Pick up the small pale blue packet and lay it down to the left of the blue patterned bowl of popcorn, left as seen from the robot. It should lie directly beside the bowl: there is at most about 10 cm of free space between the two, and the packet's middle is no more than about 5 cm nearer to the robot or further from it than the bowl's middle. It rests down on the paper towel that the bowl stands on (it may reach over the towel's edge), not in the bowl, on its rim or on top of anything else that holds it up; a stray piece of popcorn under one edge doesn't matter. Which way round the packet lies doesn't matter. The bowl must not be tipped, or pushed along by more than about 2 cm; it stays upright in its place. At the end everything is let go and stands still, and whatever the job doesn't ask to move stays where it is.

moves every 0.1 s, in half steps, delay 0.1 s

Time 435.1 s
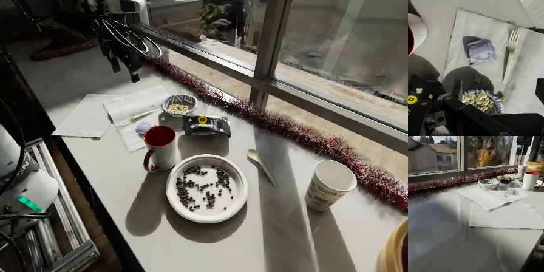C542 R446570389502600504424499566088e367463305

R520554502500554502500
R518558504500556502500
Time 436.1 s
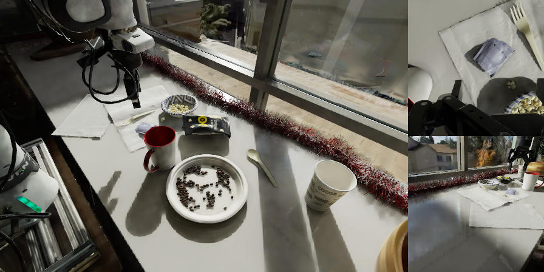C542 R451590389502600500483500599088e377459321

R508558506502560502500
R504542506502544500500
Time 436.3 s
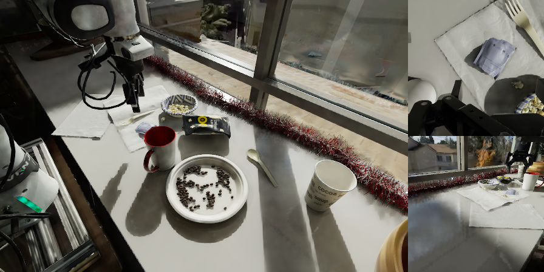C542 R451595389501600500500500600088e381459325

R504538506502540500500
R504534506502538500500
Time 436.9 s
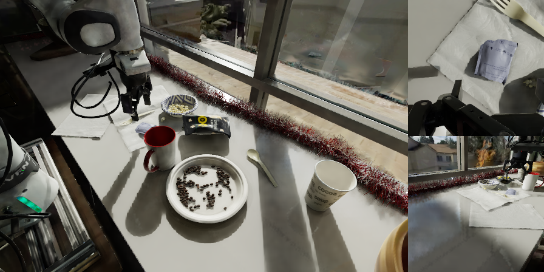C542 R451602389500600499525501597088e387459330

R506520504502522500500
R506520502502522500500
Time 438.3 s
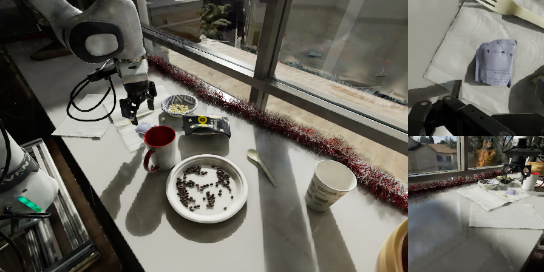C542 R452607389500600500540500592088e391460333

R502518502
R504534502
R504536500
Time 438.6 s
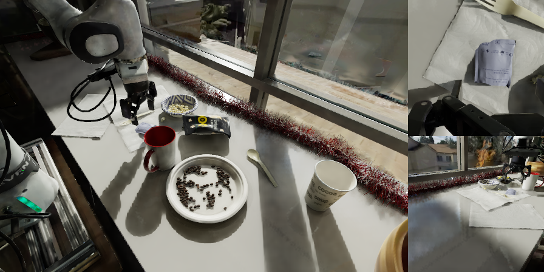C542 R452608390500600501540499592088e392460334

R502542498498502500500
R502540498
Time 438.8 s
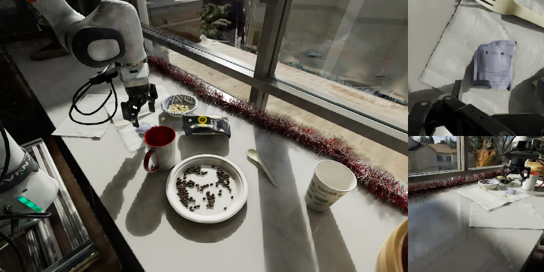C542 R452611390500600501541499591088e395460336

R502536498
R502532500
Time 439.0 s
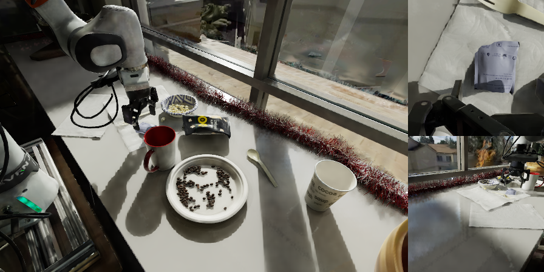C542 R452614390500600500542499591088e398461337

R502524500
R504520500
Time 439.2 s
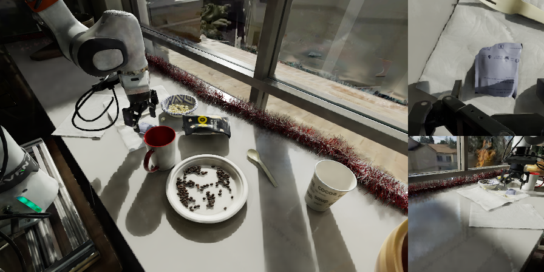C542 R452615389500600500542500591088e400461338

R504518500
R506518500
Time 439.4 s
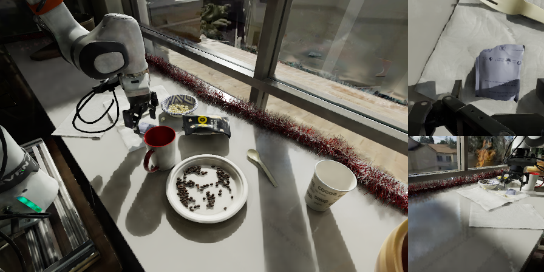C542 R452617389500600500542500591088e402462339

R506518500
R506514500
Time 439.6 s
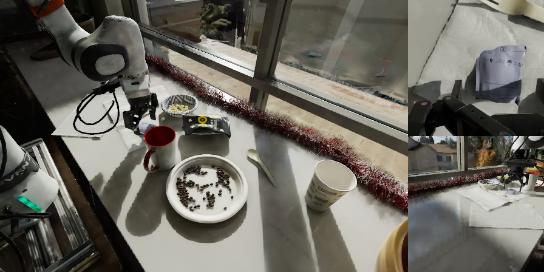C542 R452618389500600500542500591088e403462340

R506508500
R508504500
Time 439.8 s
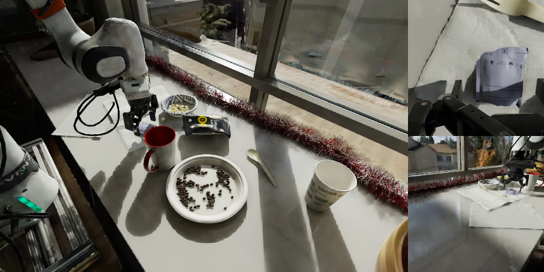C542 R451619390500600500542500591088e404463340

R508500500
R508500498
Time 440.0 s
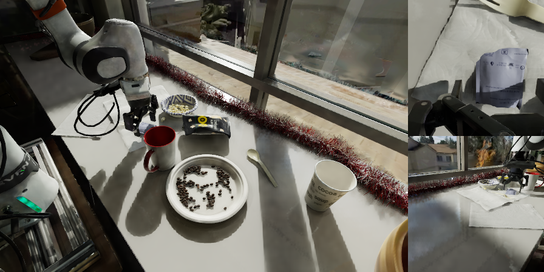C542 R452620390500600500542500591088e404463340

R508500498
R508500498
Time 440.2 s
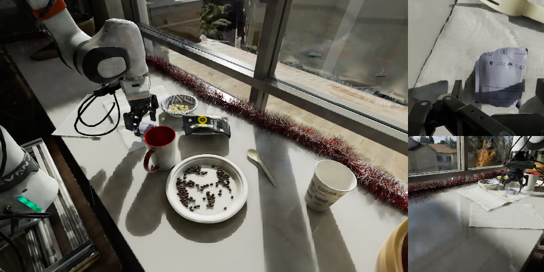C542 R452619390500600500541500591088e405463340

R506500498
R504500498
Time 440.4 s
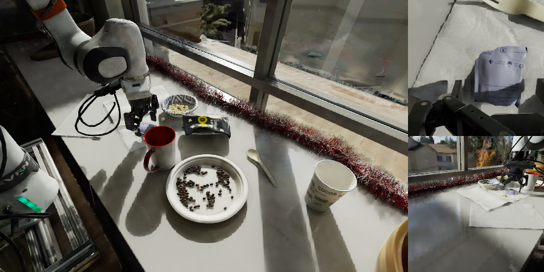C542 R452619390501600500541500591088e405463340

hold
hold
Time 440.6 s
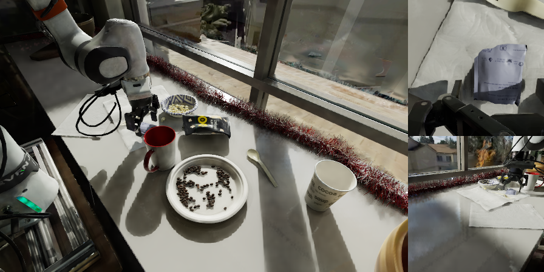C542 R453619390501600500541500591088e405463340

hold
R498500500500500502460
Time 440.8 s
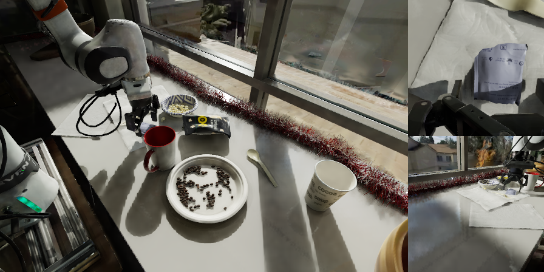C542 R453620389501600500541500591088e405463340

R498500500500500502460
R498500500500500502460
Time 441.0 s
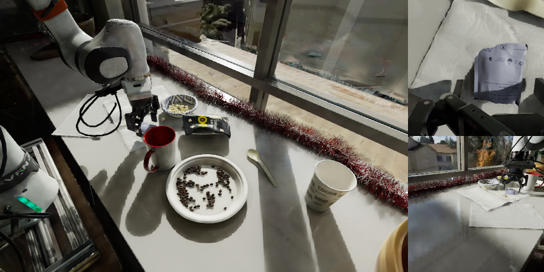C542 R453620389501600500541500591075e405463340

R498500500500500502463
R498500500500500502473
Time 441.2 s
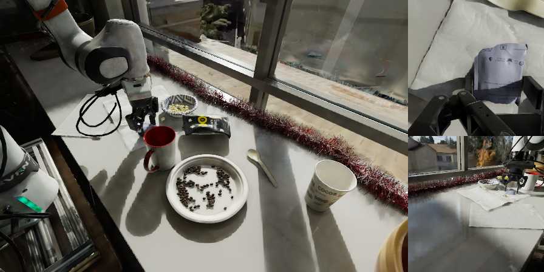C542 R453620390501600500541500591060e405463340

R496500500498500502482
R496500500498500502482
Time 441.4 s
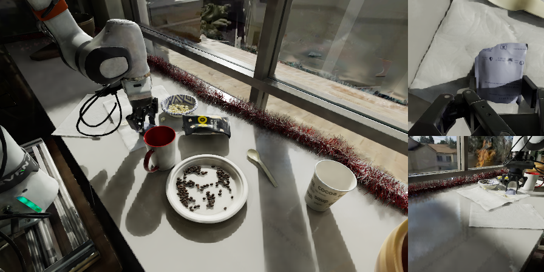C542 R453620390501600500541500591056e405463340

R496500500500500500482
hold
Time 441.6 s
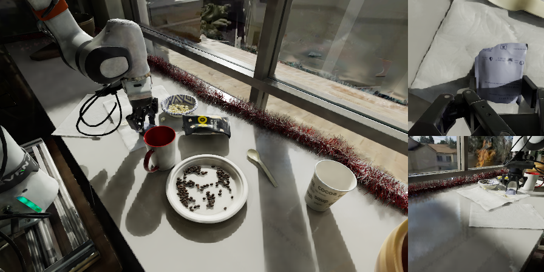C542 R453620390500600500541500591056e405463340

hold
hold
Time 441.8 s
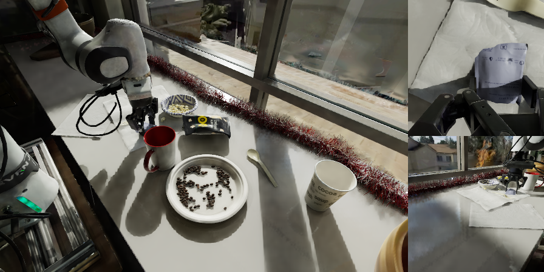C542 R453620390500600500541500591056e405463340

hold
R500478500
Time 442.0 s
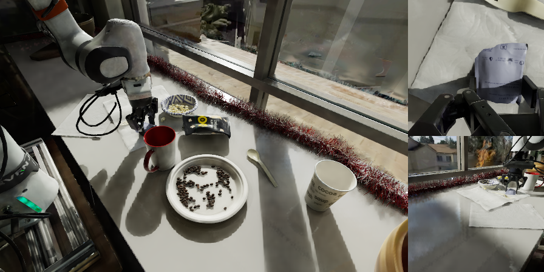C542 R453620390500600500541500591056e405463340

R500458502
R500432516
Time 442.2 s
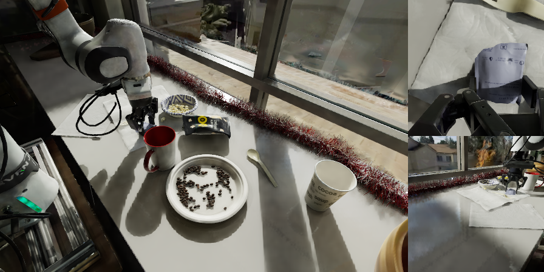C542 R452619390500600500542500591056e405463340

R500410528
R501404544
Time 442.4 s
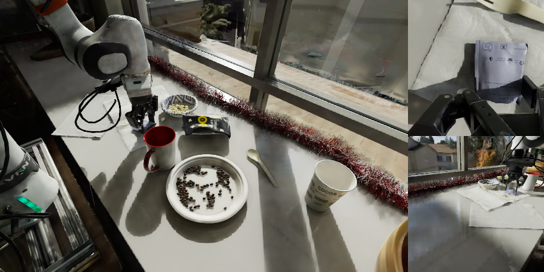C542 R453616391499600500543500590056e402462339

R499408554
R498434538
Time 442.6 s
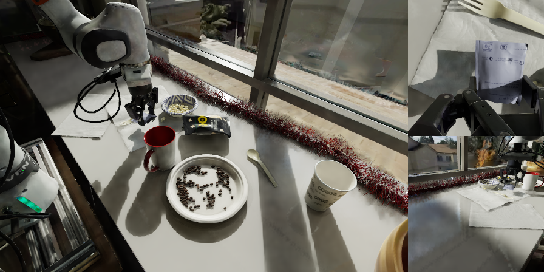C542 R453610395499600500542500591056e397461337

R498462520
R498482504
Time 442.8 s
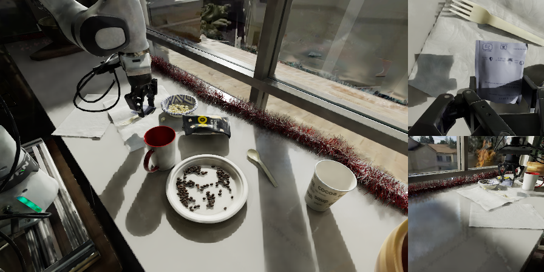C542 R453604399500600501541499591048e394460336

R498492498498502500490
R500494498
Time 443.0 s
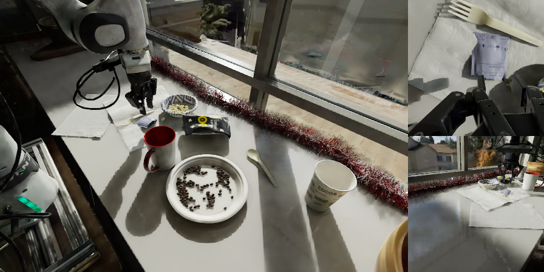C542 R453604399500600501541499591038e393460335

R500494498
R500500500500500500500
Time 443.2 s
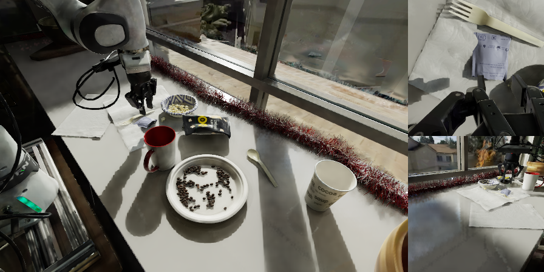C542 R452604398500600500540500591038e393460335

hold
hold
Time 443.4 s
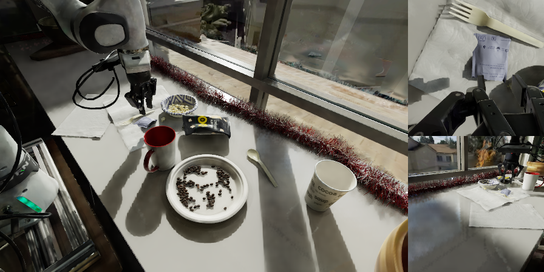C542 R452604399500600500540500591038e393460335

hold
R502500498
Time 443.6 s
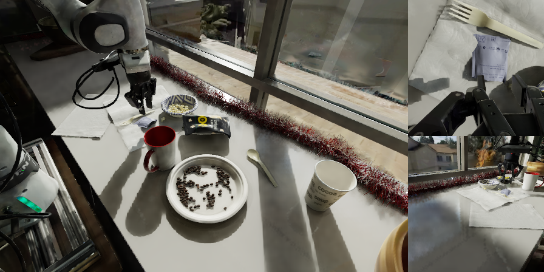C542 R452604399500600500540500591038e393460335

R500510496500500500540
R496520494500502500540
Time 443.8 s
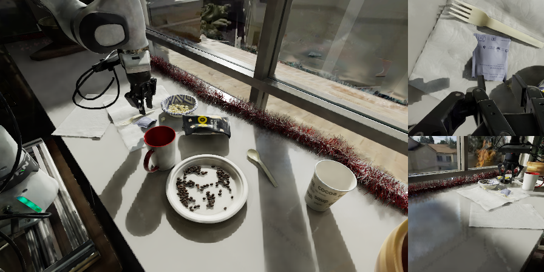C542 R452604399500600500541500591041e393460335

R496540494500504500539
R496556496500504500529
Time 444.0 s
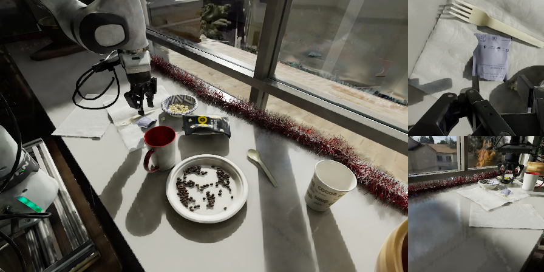C542 R452605398499600500541501591060e394460336

R500554498500504498520
R502556500500502496510
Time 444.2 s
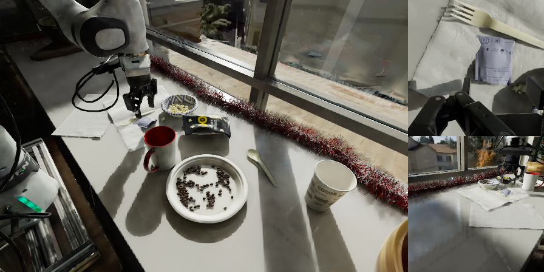C542 R451608398498600500543501590078e396461337

R504552502
R504546504
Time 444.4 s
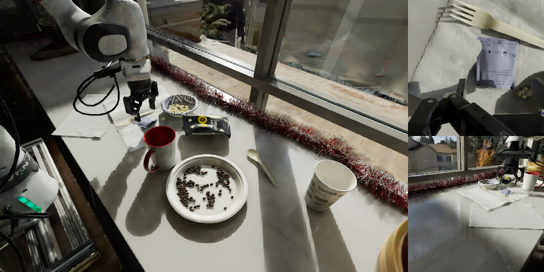C542 R451611397498600499543501590080e399461339

R504542504
R506534504502500496500
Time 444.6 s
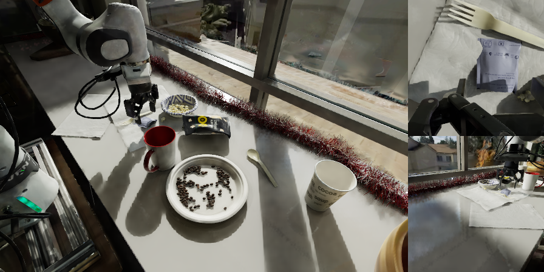C542 R451614397498600499543502590080e401462340

R506530504
R508528504
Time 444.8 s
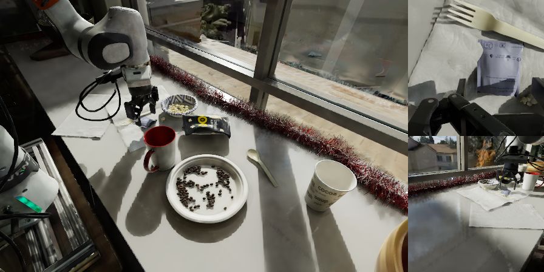C542 R451615397498600499544502590080e402462341

R508530504
R508530504
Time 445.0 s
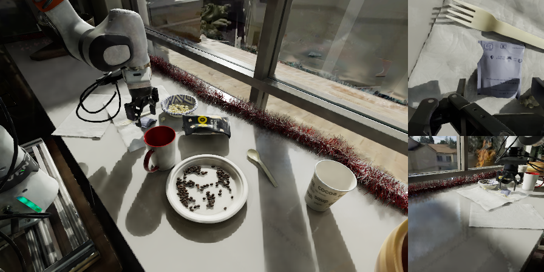C542 R451616398499600499544502590080e404463341

R508526504
R508522502
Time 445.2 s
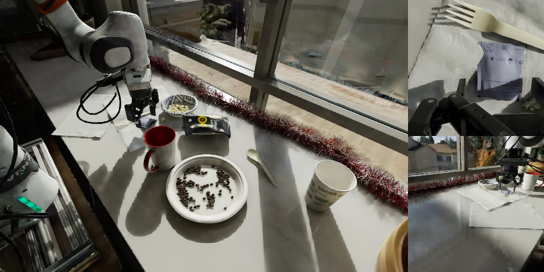C542 R450618398499600499544502590080e405463342

R510516504
R512512504
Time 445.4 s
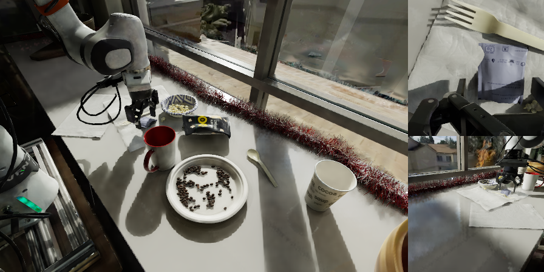C542 R450618397498600499544502590080e405463342

R512510504
R512510504
